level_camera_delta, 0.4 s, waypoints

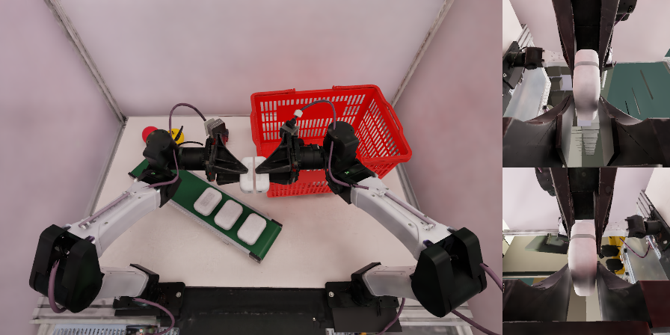R 11 532 351, -100 2 -1, 2 100 2, 27. L -30 532 358, 100 -1 0, -1 -100 -2, 27. Camera 872, -2 83 56, 100 2 0

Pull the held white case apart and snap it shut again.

R485499500500500500473 L515500501500500500473
